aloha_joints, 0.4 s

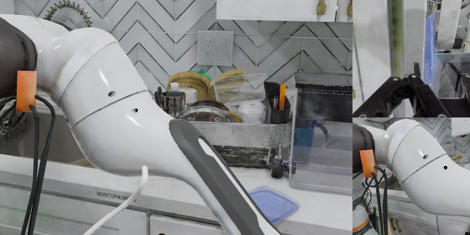R joints -46 46 -10 -102 92 80 -58, 552 -318 5, 75 66 0, 0 0 100, 41. Camera 76 -760 442, 53 79 -32, 83 -56 0
[-0.804, 0.796, -0.183, -1.778, 1.597, 1.404, -1.013, 0.47]

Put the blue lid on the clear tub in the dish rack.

[-0.804, 0.796, -0.183, -1.778, 1.597, 1.404, -1.012, 0.01]
